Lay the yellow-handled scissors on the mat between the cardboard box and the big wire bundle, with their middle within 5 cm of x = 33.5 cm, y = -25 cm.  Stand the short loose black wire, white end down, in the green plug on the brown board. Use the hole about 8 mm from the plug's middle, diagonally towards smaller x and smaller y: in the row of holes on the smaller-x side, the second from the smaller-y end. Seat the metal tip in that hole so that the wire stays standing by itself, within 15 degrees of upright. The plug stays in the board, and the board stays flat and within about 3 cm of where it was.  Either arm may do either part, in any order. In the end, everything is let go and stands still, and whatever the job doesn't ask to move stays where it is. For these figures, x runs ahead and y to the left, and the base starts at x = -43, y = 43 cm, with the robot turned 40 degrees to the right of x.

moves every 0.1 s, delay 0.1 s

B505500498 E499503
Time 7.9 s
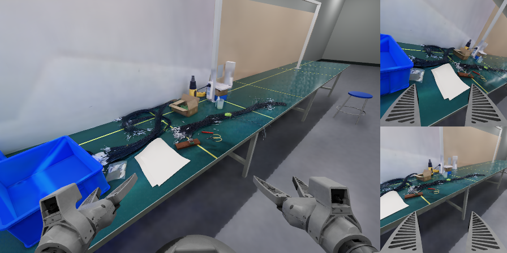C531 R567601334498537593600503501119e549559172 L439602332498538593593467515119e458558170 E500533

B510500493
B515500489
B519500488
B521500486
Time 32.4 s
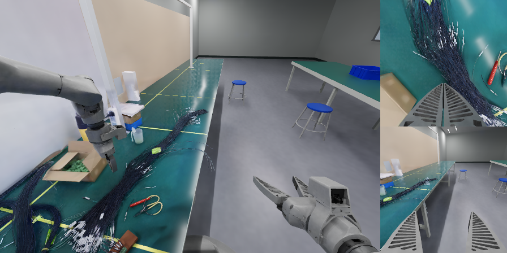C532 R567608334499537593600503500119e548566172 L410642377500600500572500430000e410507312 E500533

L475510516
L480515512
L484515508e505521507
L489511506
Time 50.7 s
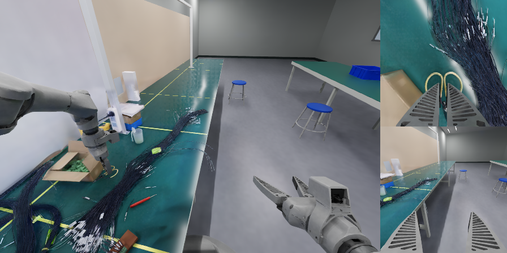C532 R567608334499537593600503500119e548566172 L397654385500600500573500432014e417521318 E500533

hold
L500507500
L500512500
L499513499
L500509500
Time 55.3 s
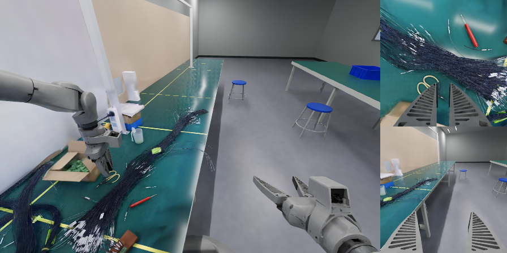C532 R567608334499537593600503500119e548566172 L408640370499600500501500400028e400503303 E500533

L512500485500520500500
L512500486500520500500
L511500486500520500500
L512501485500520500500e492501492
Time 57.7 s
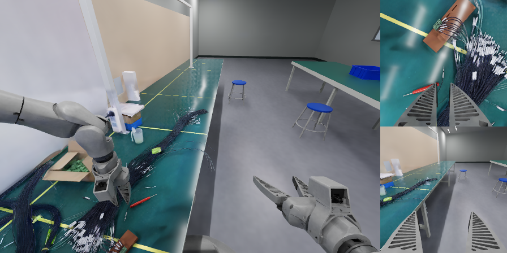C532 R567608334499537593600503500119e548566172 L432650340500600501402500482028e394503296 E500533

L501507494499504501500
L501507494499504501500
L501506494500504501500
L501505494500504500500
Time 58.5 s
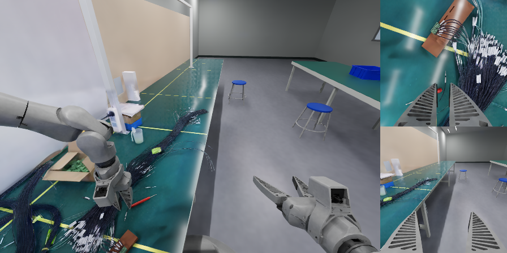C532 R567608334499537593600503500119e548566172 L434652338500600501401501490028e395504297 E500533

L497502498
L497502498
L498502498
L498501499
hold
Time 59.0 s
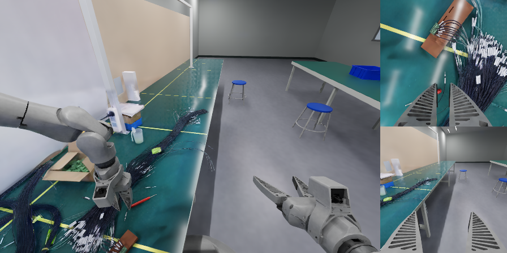C532 R567608334499537593600503500119e548566172 L434653337500600501401500490028e395504297 E500533

hold
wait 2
L499507500500500500495
L498512499500500500495
L499514499500500500495
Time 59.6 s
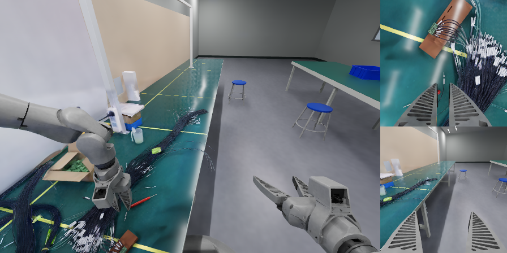C532 R567608334499537593600503500119e548566172 L433654337500600500400500490024e395505298 E500533

L499511501500500500495
L500506501500500500495
L501505502500499500495
L501505503
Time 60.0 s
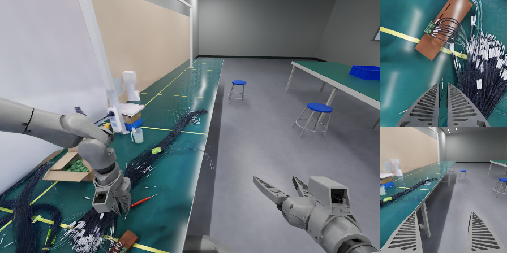C532 R567608334499537593600503500119e548566172 L432658336499600500400499491016e396507299 E500533

L502506504
L502505504
L502505504
L502505504
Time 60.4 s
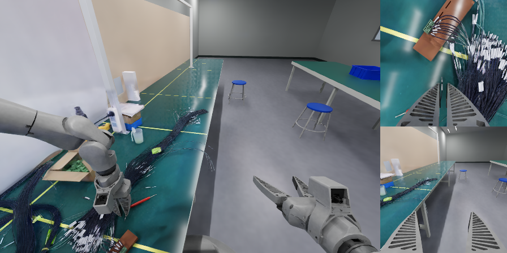C532 R567608334499537593600503500119e548566172 L432660335499600499400499490014e396508301 E500533

L502503504
L502501504
L502499504
L502499504
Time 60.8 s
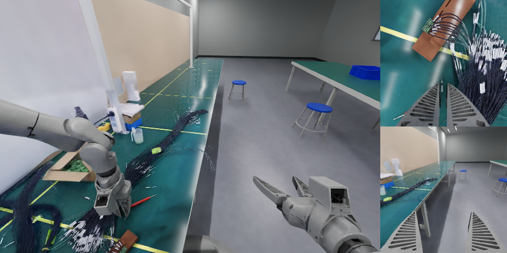C532 R567608334499537593600503500119e548566172 L432662336499600499400499490014e397509301 E500533

L501499503
L501499502
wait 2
L501501501
L501502502
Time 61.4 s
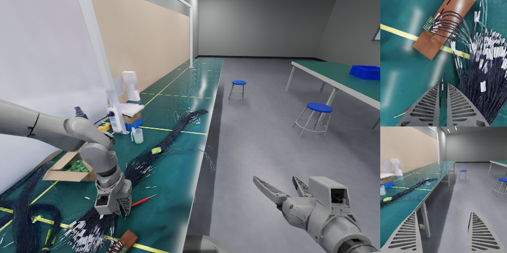C532 R567608334499537593600503500119e548566172 L432661336500600500401500490014e397509301 E500533

L501503501
L500504500
L500504500
L500503500
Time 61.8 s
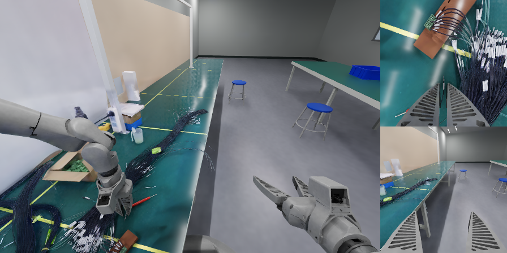C532 R567608334499537593600503500119e548566172 L433662337500600500401500490014e397509302 E500533

L500502500
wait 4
L499501499
L500501499
L500501500
hold
hold
hold
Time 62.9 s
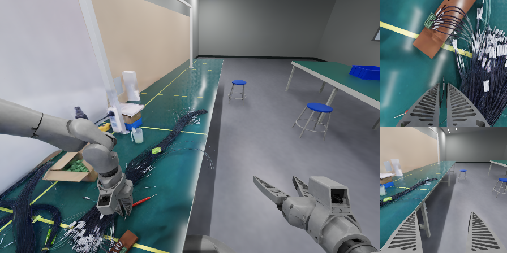C532 R567608334499537593600503500119e548566172 L433663337500600500401500490014e398510302 E500533

L500501500
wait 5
L500501500501500500495
L500501500501500500495
L499501499500500500495
L499501498499500500495
hold
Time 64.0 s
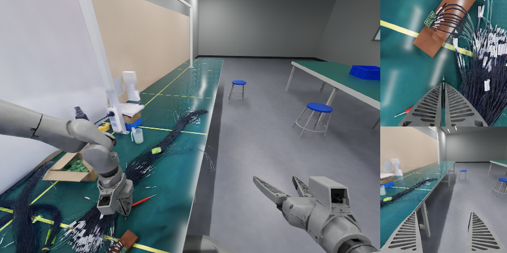C532 R567608334499537593600503500119e548566172 L433663338500600501401500490003e397510302 E500533

L500500497
L500500498
L500500498
L500500499500500500509
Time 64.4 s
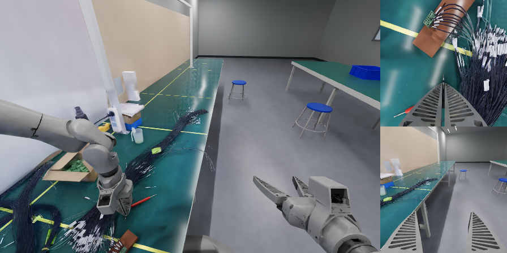C532 R567608334499537593600503500119e548566172 L433663338500600501401500490002e397510302 E500533

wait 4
L497498500
L493495499
L493489500
L494484499501499500500
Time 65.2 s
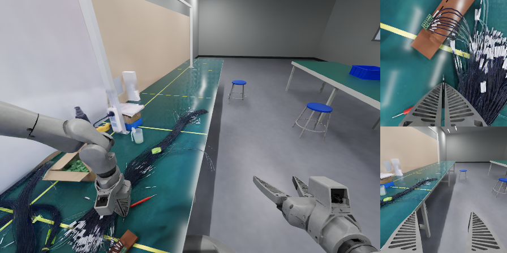C532 R567608334499537593600503500119e548566172 L431662336500600500401500490002e396509300 E500533

L502486493501492500500
L510491487501486500500
L516495484502482500500
L518497482502481501500
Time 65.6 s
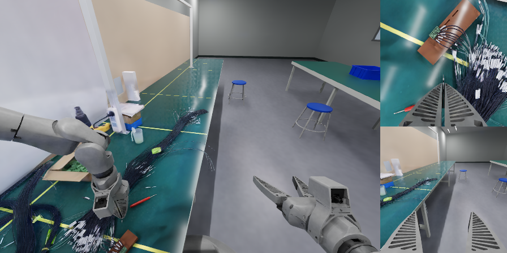C532 R567608334499537593600503500119e548566172 L433658331499600501403499477002e392508295 E500533

L519498481502480501500
L518499479502480501500e491514490
L518500477501480500500e493514494
L519500477501480500500
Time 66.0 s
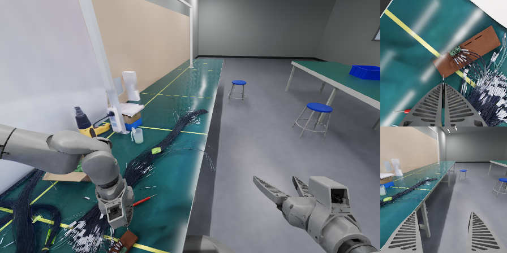C532 R567608334499537593600503500119e548566172 L440657323497600503413499451002e388512292 E500533

L517500478502481501500
L516500478501482501500
L511500485500488500500
L508501487500491500500
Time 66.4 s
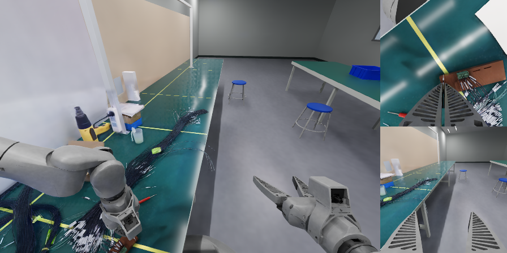C532 R567608334499537593600503500119e548566172 L446657315496600504428500431002e389517293 E500533

L509500489501490501500e508504513
L509500489501490501500e510505514
L508500492501493500500
L505500495500496500500
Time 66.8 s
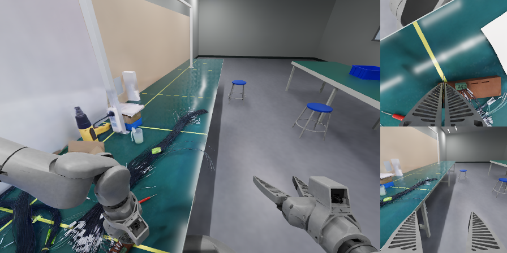C532 R567608334499537593600503500119e548566172 L450657311495600504437500422002e391519297 E500533

L504502496500496500500
L503503497501496500500
L503503496500496500500
L504503497500496500500
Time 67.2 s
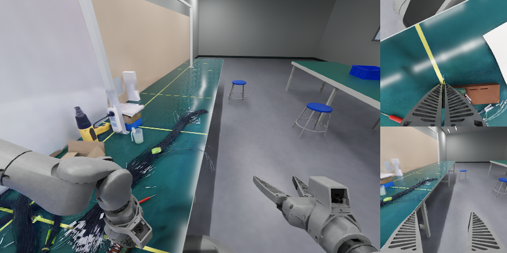C532 R567608334499537593600503500119e548566172 L451657309494600504442500419002e392521298 E500533

L503503497500496500500
L503503495500496501500
L502502498
L501501498
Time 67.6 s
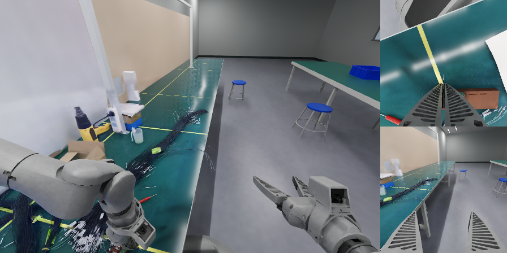C532 R567608334499537593600503500119e548566172 L452658307494600504446500416002e393524300 E500533

hold
L501500502
L500500502
L500500502
L500500502
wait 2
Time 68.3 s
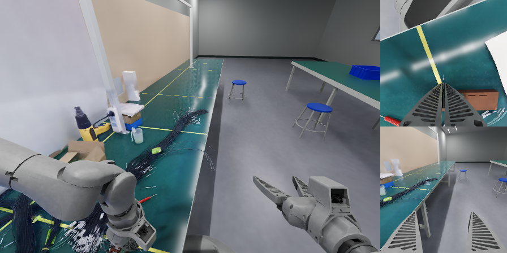C532 R567608334499537593600503500119e548566172 L452658307493600504446500416002e394524301 E500533

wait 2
L500503501500499498500
L500506501499499497500
L499505499
L499503500498501497500
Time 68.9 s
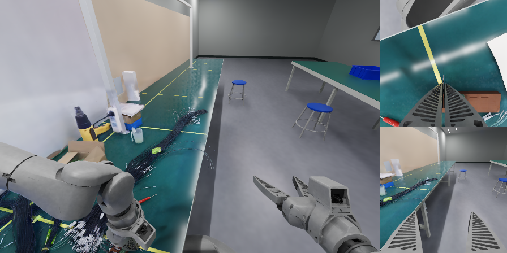C532 R567608334499537593600503500119e548566172 L452660307496600504447501415002e392524298 E500533

L500502500497501495500
L499502500496500494500
L499501500496500494500
L499501500496500494500
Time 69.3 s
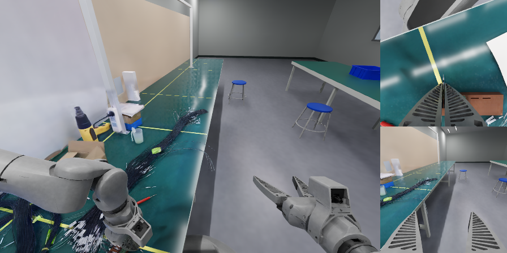C532 R567608334499537593600503500119e548566172 L453660308502600500446501416002e388523292 E500533

L499501500496500494500
L498502500497500496500e496493492
L498503500498500497500e500492499
L498502502
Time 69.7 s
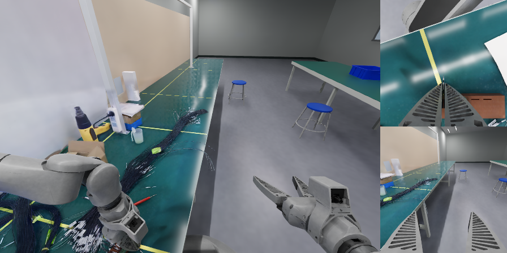C532 R567608334499537593600503500119e548566172 L452661307509599495447501415002e384522287 E500533

L498502502
L498503501
L498504501
L499503501e504495507
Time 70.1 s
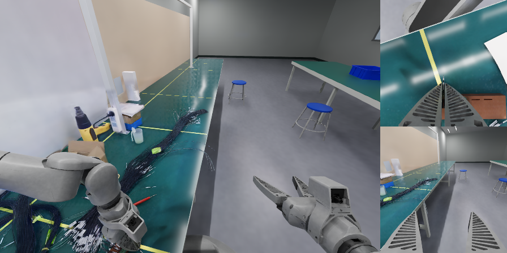C532 R567608334499537593600503500119e548566172 L452662307510599494446501416002e385521288 E500533

L499502501e504495507
L498500501
hold
hold
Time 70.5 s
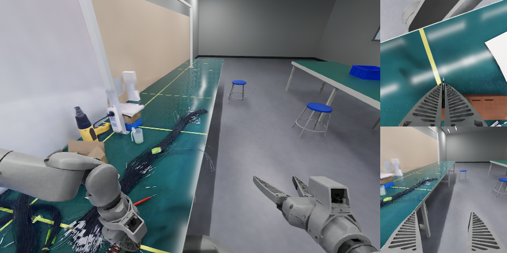C532 R567608334499537593600503500119e548566172 L452662307510599494446501416002e386520289 E500533

hold
hold
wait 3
L501490501501502500500
L502479502501503501500
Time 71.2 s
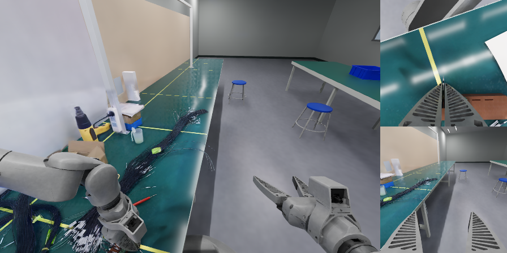C532 R567608334499537593600503500119e548566172 L451662308510599495446501416002e385519289 E500533

L507477505504508501500
L507482508506511501500
L507488507506514502500
L509491508507517502500e511487516
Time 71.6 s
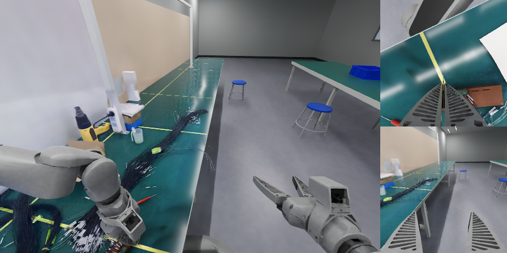C532 R567608334499537593600503500119e548566172 L452655310507600499437504422002e385516288 E500533

L510494506507519503500e512488517
L510492509508519503500
L510493505507519503500
L509494504506518503500
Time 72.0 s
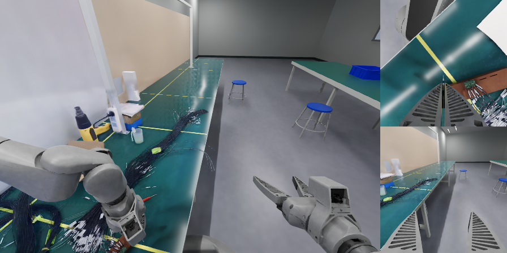C532 R567608334499537593600503500119e548566172 L455653314503600509420508441002e389512293 E500533

L509494506507518503500
L509494506507518503500e504500505
L509494505506519503500e501503502
L509496502506518503500
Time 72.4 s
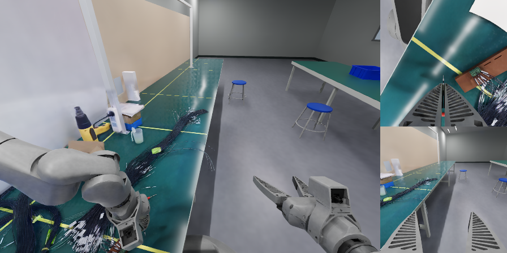C532 R567608334499537593600503500119e548566172 L458650318502598520407509464002e393510297 E500533

L509496503506518503500
L509495504506518503500
L509494506507518503500e500501500
L509494505507518503500e496504497
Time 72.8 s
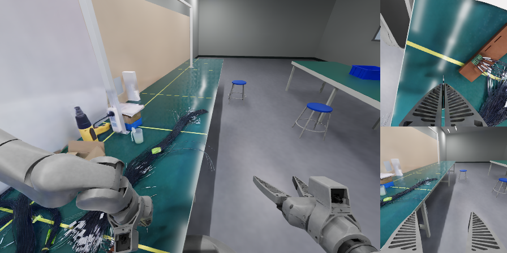C532 R567608334499537593600503500119e548566172 L460648321504596529401507489002e395508299 E500533

L508496502506517503500
L508496503506517503500
L508495504508514502500e495508497
L507495504510511502500e490518494
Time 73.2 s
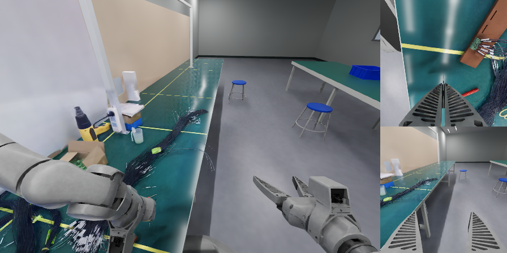C532 R567608334499537593600503500119e548566172 L463646325507592539401502513002e395510299 E500533

L503499497511503501500
L503502494512498499500
L503504491512493497500e492563495
L501506489513491497500e479580468
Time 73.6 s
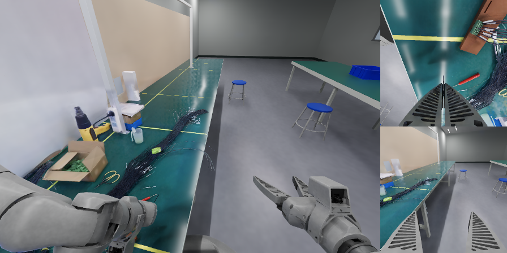C532 R567608334499537593600503500119e548566172 L465643329508582557402498518002e392523297 E500533

L495509482512489497500
L485515474511490497500e469575413
L482515474507490501500e477556420
L471516466508490501500e483548415
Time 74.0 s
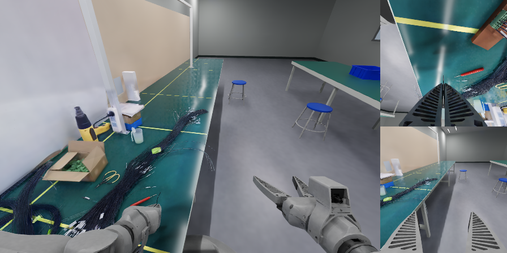C532 R567608334499537593600503500119e548566172 L468641330509570571400503509002e385546283 E500533

L472516466506492503500e487540417
L475515466503492506500e492535417
L469514459506489506500e499543396
L461514450509486506500e503543381
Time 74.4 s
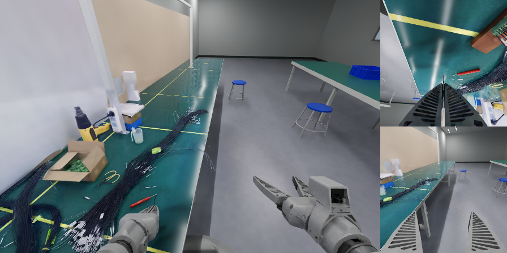C532 R567608334499537593600503500119e548566172 L466641329505564577400504504002e382558268 E500533

L449515442511482506500e508539374
L448514445509483506500e507528384
L450514450505485507500e506516398
L449514450504485507500e507509408
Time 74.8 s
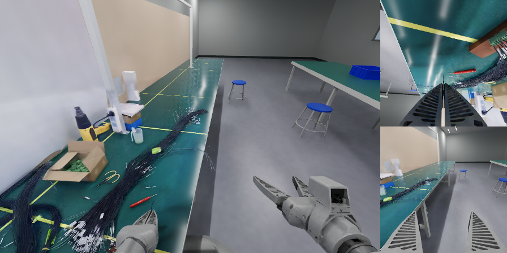C532 R567608334499537593600503500119e548566172 L463641325500555583400504497002e383567250 E500533

L453516449503488506500e507501421
L464518452502491503500e506496440
L481518462500495500500
L489507482502498499500
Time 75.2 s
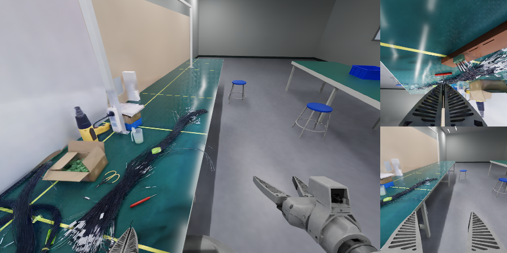C532 R567608334499537593600503500119e548566172 L449645311485548586401499484002e385568226 E500533

L494503492e504497479
L496504493501501500500e502492479
L496507488499502500500
L495505491500503500500
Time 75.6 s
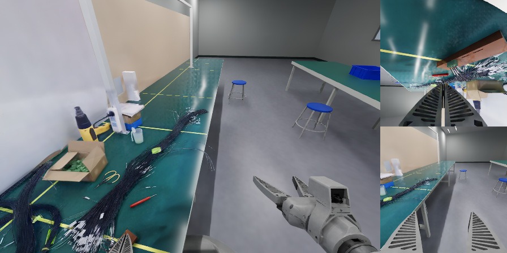C532 R567608334499537593600503500119e548566172 L446646308486546588401500484002e386567220 E500533

L496503495501503500500e498489489
L496502496501503500500e500490485
L496505491
L497504493500502499500
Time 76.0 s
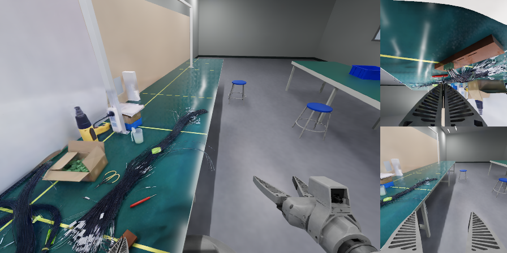C532 R567608334499537593600503500119e548566172 L445647306489545589401499488002e385563217 E500533

L498501497
Le500495492
Le502497491
L500502497
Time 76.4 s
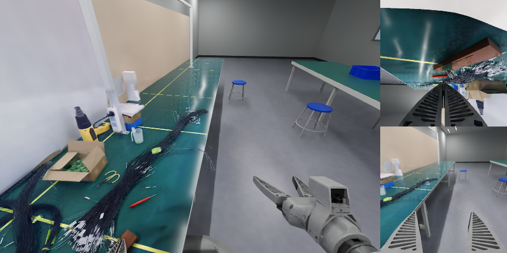C532 R567608334499537593600503500119e548566172 L444647305491544589401501490002e385562216 E500533

hold
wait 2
L499501501
L499502501
L499504501
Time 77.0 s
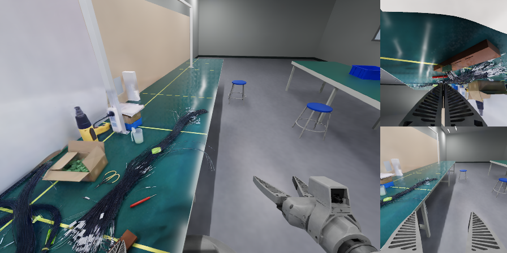C532 R567608334499537593600503500119e548566172 L444648305491544589401500490002e385561215 E500533

L498504502
L499502502e502498492
Le502498492
L499502497
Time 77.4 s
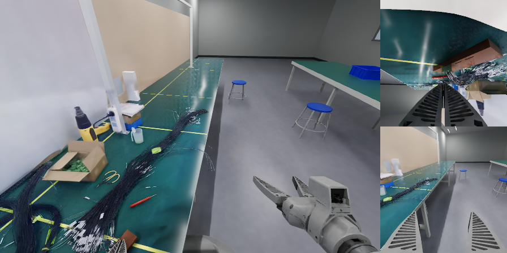C532 R567608334499537593600503500119e548566172 L443649306491544589401500490002e385562214 E500533

hold
hold
L500501500
L500502500
hold
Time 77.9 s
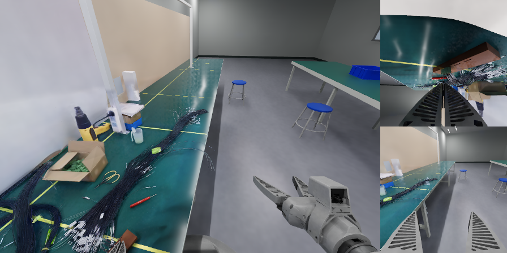C532 R567608334499537593600503500119e548566172 L443649305491545589401500490002e386562213 E500533

L501501501
L501502501
L501502501e503500492
L500502500e503499491
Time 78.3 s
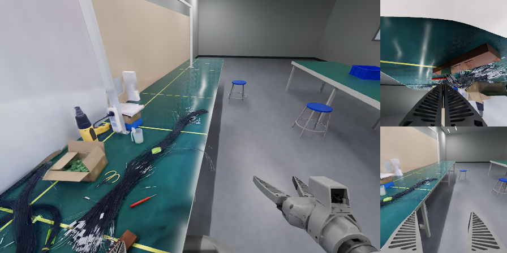C532 R567608334499537593600503500119e548566172 L443650305491545589401500490002e386562212 E500533

L499503498
L500504499
L500504500
L500503500
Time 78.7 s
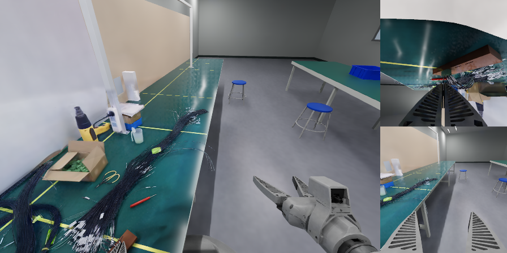C532 R567608334499537593600503500119e548566172 L443651305491545589401501489002e387562210 E500533

L500504500
L500504500
L500504500
L501503500
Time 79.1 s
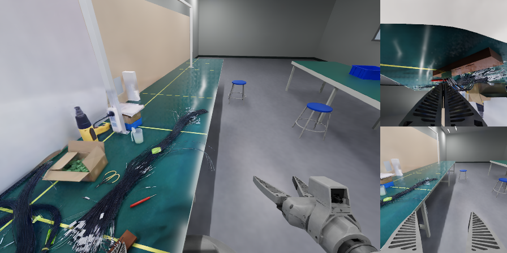C532 R567608334499537593600503500119e548566172 L443652305491545589401500490002e387563210 E500533

L501503500
L500500500
hold
hold
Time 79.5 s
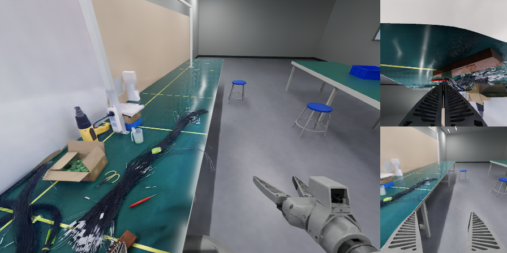C532 R567608334499537593600503500119e548566172 L443652305491544589401500490002e388563210 E500533

hold
hold
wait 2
L500501500500500500524
L500501500500500500524
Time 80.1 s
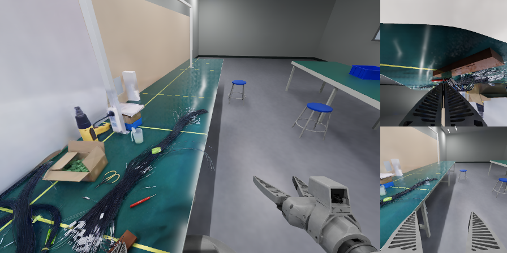C532 R567608334499537593600503500119e548566172 L443652305491545589401500490006e387563210 E500533

L500500500500500500514
hold
hold
hold
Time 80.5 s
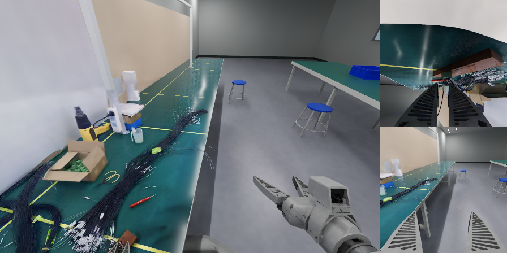C532 R567608334499537593600503500119e548566172 L443652305491545589401500490024e388563210 E500533

hold
L501500491
L502499481
L503495474
L502491474
L502492479
